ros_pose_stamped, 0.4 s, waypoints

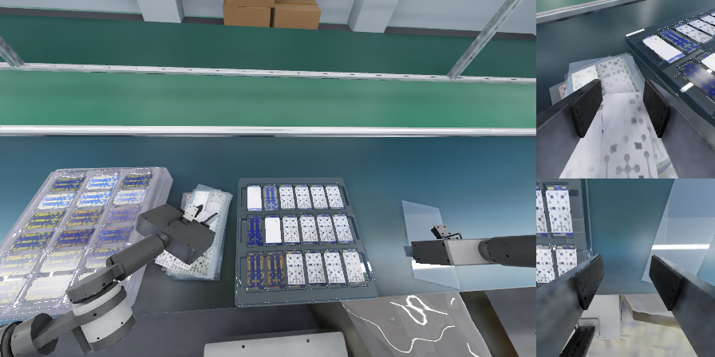R 397 -332 115, 25 -1 -97, -1 -100 0, 48. L 544 215 55, 66 -40 -63, -53 -85 -2, 43. Camera 284 90 620, 55 -9 -83, -6 -100 7
right_pose: {position: {x: 0.3970, y: -0.3319, z: 0.1147}, orientation: {x: 0.992, y: -0.007, z: 0.128, w: 0.003}}
right_gripper: {position: 0.0483}
left_pose: {position: {x: 0.5438, y: 0.2152, z: 0.0548}, orientation: {x: 0.867, y: -0.254, z: 0.415, w: 0.110}}
left_gripper: {position: 0.0430}

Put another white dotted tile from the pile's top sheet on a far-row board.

right_pose: {position: {x: 0.3972, y: -0.3318, z: 0.1147}, orientation: {x: 0.992, y: -0.007, z: 0.129, w: 0.003}}
right_gripper: {position: 0.0486}
left_pose: {position: {x: 0.6316, y: 0.1133, z: 0.0491}, orientation: {x: 0.885, y: -0.068, z: 0.450, w: 0.103}}
left_gripper: {position: 0.0385}
